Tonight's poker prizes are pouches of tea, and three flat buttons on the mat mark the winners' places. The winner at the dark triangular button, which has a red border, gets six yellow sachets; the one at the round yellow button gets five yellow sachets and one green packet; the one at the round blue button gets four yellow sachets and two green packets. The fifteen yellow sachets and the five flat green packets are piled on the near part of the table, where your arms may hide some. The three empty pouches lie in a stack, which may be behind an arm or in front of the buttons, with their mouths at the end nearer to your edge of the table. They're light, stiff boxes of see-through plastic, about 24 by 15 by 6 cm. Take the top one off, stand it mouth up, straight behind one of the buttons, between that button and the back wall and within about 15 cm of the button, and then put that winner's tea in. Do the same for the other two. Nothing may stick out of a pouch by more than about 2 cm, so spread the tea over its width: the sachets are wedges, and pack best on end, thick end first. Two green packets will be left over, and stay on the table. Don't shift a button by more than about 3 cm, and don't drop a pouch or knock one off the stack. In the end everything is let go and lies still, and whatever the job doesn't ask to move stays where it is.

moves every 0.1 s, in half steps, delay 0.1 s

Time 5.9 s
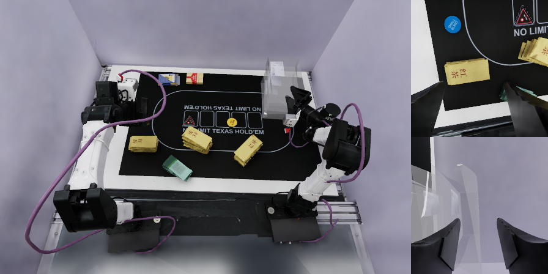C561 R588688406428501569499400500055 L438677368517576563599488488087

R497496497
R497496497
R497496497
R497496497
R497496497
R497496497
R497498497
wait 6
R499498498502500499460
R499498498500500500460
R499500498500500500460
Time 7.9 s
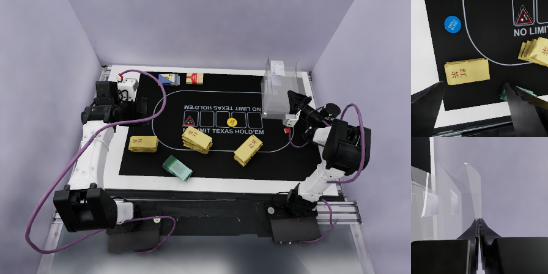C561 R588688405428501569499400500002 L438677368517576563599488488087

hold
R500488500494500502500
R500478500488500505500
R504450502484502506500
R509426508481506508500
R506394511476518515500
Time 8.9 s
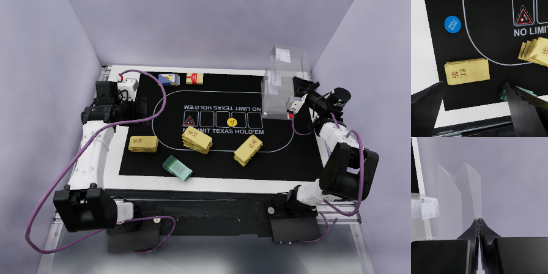C561 R581659403436503577511401513002 L438677368517576563599488488087

R462436477439562548500
R471450480440564547500
R475456482442564546500
R472464484443566544500
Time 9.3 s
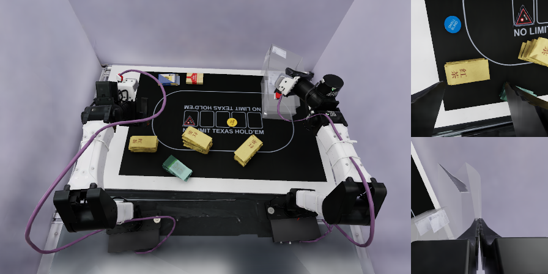C561 R567644398452511587534411531002 L438677368517576563599488488087

R469468484446566545500
R457484492446568547500
R447508502445568550500
R433538514443566550500
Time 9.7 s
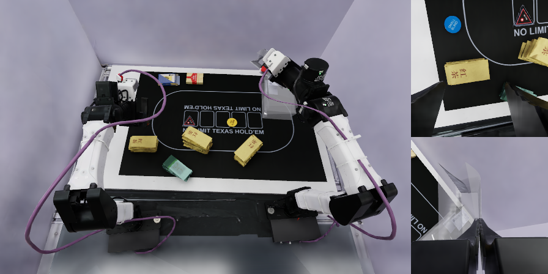C561 R554633396467523592559429539002 L438677368517576563599488488087

R427552519444566551500
R422568525447564552500
R419578528448562550500
R419594531450560549500
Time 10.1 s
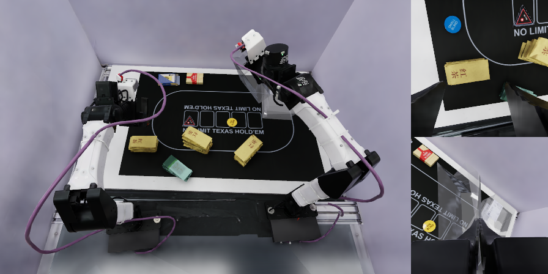C561 R537640400481542589581456538002 L438677368517576563599488488087

R416602530450560549500
R410604538453556549500
R402602545458554550500
R418598545470544543500
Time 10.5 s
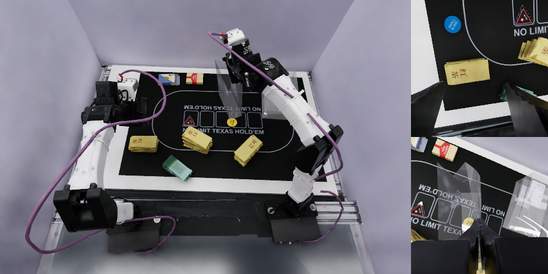C561 R522654407489559580595484526002 L438677368517576563599488488087

R435596541481534534500
R468582524491522520500
R485560520499514511500
R490550519505508506500
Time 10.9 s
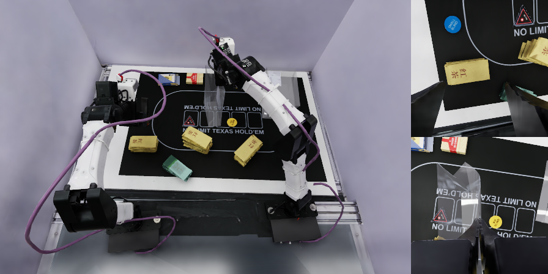C561 R515670411492568573599496515002 L438677368517576563599488488087

R493530516508506506500
R497516513511504507500
R502526506505504503500
R504524505
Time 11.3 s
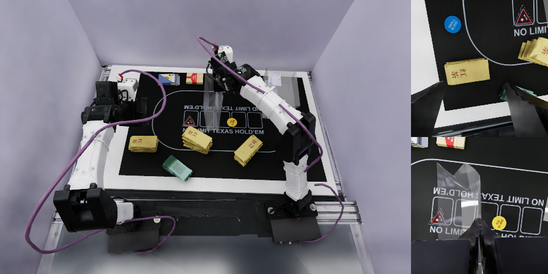C561 R515675411492566575599497513002 L438677368517576563599488488087

R502522506
R502520506
R504518505
R505518503
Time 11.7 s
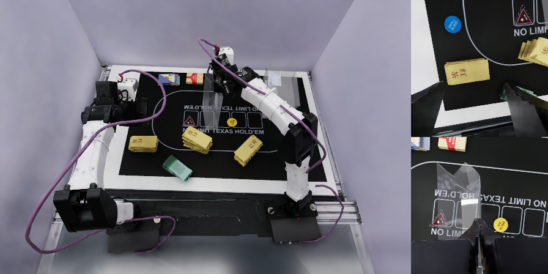C561 R515675412491565575599498513002 L438677368517576563599488488087

R504518502
R504518502
R504516502498502494500
R506516501498502494500
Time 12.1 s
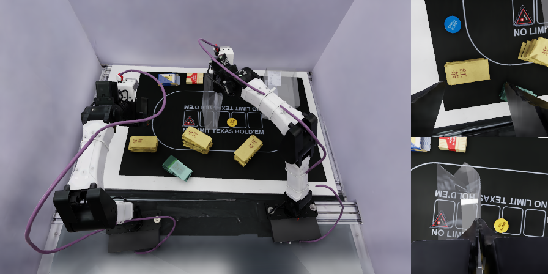C561 R515675412491565576599499512002 L438677368517576563599488488087

R506516501496502495500
R506516501496502495536 L521490519521484503500
R506516501496502495536 L539482538543470508500
R504514502496500495530 L593482535563462507500
R501502504 L625466532578458503500
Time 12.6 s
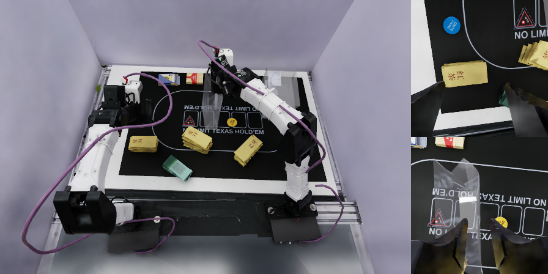C561 R516679411493567574599496512037 L445681367510572569599494491087

R498490504 L639458528584458498500
R498482504 L638458529585456492500
R505468496502500499500 L634464524582452487500
R513454487496500495500 L636468520580452483500
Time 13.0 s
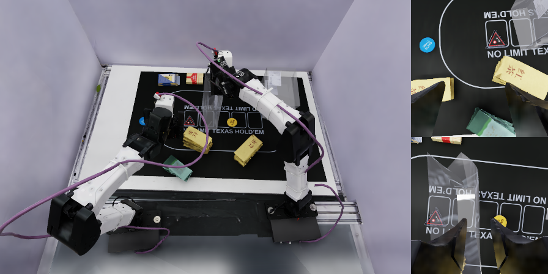C561 R516680411494568573599496512037 L473683364505547588600500494087

R513430487495500494500 L642480515575456484500
R511418488496500495500 L644486508571460485500
R535420476493504495500 L628492511561468486500
R562430462489506493500 L615494514552474488500
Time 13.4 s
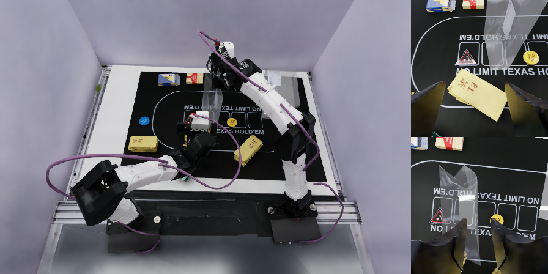C561 R516667411494567574599496512037 L501691362498522598600503501087

R607460441482510491540 L580476540538482489500
R638476428479514494540 L554466562529488491500
R669492410476518496540 L516464570519490492500
R675482397477516501513 L492470572512488495500
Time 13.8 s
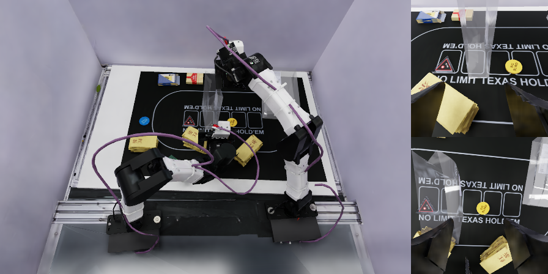C561 R533668403505576565599489506079 L513694367494509599600502506087

R664480393479514507508 L488478551506492498500
R652490395479510509500 L497482531
R648510396475508510500 L507484512
R645520396472506510500 L511488507
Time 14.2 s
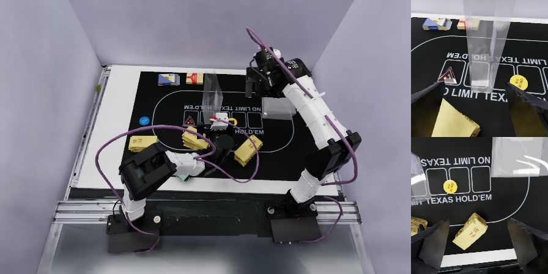C561 R561666389511582557599490494086 L510693373490508599599501510087

R643520397473504512500 L508488506
R639518398476502515500 L508488506
R634516402480502517500 L507488505
R628514407483504517500 L504492505
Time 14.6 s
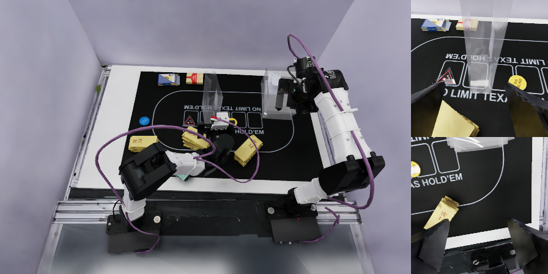C561 R588670376514588545598493483086 L511692373491507599600501509087

R598512427489504515500 L503496503
R572510446492502512500
R530506467495494509500
R500502482499490508500
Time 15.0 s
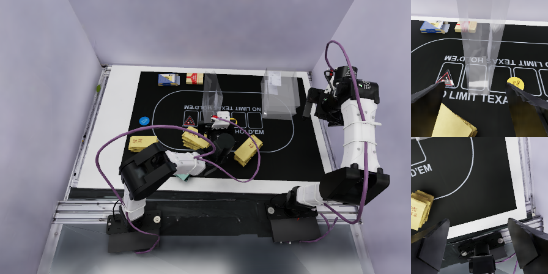C561 R606671367515591539596495474086 L511691373491506599600501509087

R487500487501488507500
R484500490501492507500
R485498491501492507500
R487496490502494506500
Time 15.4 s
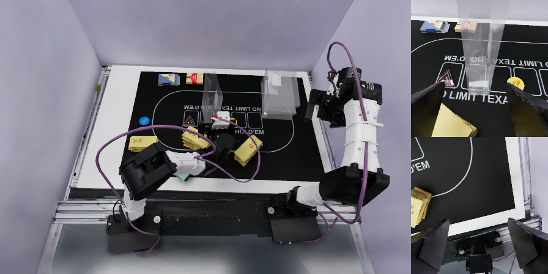C561 R606672367513591538597496476086 L511691373491506599600501509087

R488498492502494506500
R492498494
R497498497
hold
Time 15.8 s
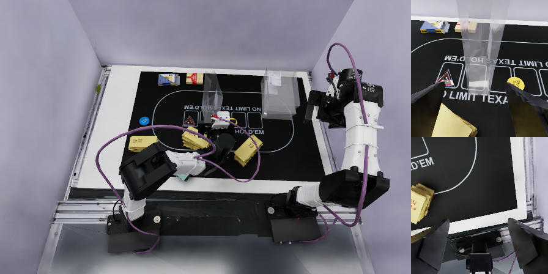C561 R604671366510591540598499479086 L511691373491506599600501509087

hold
hold
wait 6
L503502510
L509502521500502500500
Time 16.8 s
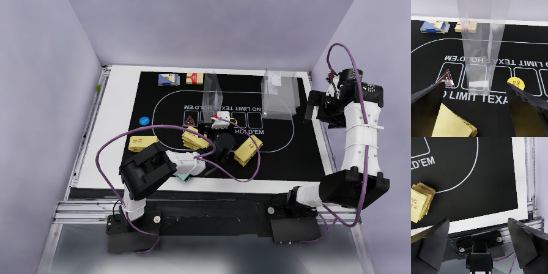C561 R604671366509591540598499480086 L511691373491506599600501509087

L507502540
L505504550
L500502557
L499502555
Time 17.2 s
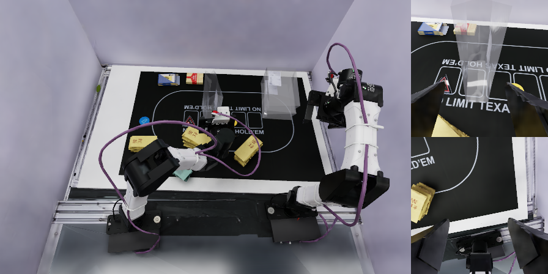C561 R604671366509592539598499480086 L511692381490506599599499510087

L500500550
L502502543500504503500
L501502533
L500502526
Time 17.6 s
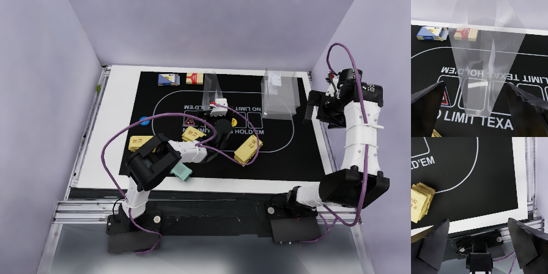C561 R604671366509592539598499480086 L510691388489506599599499511087

L501502514
L504500507
L507500502
L506502501
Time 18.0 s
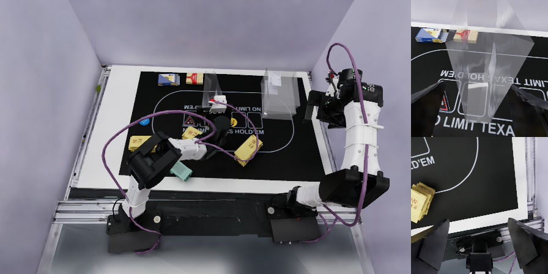C561 R604671366509592539598499480086 L510691390489506599599499511087

L504502499
L504502499
L503502497500500503460
L502502499500500503460
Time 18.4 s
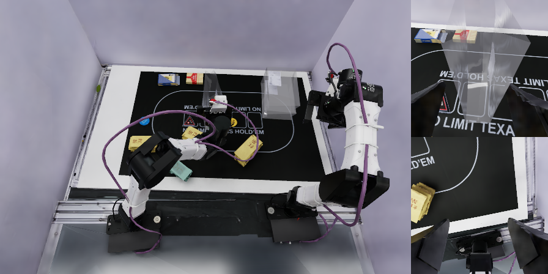C561 R604671366509592539598499480086 L510691390490506599600500510077

L502502499500500500469
L502500499500500500484
L502500499500500500484
L502500499500500500484
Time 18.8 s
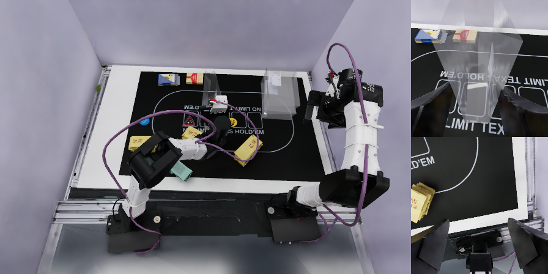C561 R604671366509591539598499480086 L510692391490506599600501510062

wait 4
L496482498497498503490
L492466496494498505490
L462446508495486504490
L429428515498474501490
L391428525502462496490
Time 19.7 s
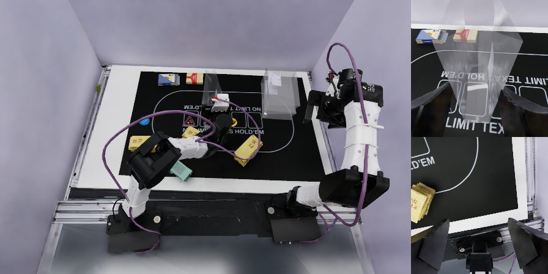C561 R604671366509591539598499480086 L510690391489509599599505511062

L360432538506452492490
L347446541506448492490
L347460538506446492490
L355466534505448493490
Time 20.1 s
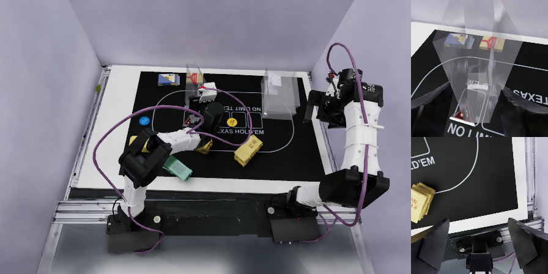C561 R604671366509591539598499480086 L491686399467509594595506532062

L361466532506448492490
L361472532508448494490
L358482532506448495490
L358496532503448497490
